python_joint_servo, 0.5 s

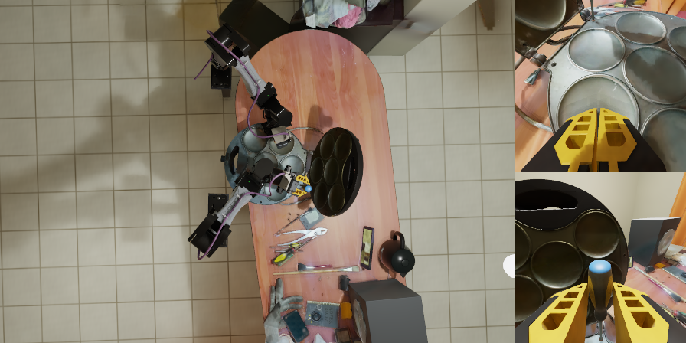R joints 52 76 33 34 71 11, 310 -169 235, 94 -33 -6, -33 -94 -3, 25. L joints -46 90 38 7 16 16, 235 4 72, 28 -68 -68, -93 -37 -1, 0. Camera 88 -131 1990, 3 1 -100, 100 2 3
right.servo_j([0.906, 1.329, 0.571, 0.585, 1.238, 0.195])
right.gripper.move(0.025)
left.servo_j([-0.804, 1.568, 0.667, 0.121, 0.274, 0.278])
left.gripper.move(0.000)

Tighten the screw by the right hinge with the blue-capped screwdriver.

right.servo_j([0.874, 1.234, 0.522, 0.634, 1.087, 0.110])
right.gripper.move(0.000)
left.servo_j([-0.800, 1.574, 0.661, 0.078, 0.257, 0.275])
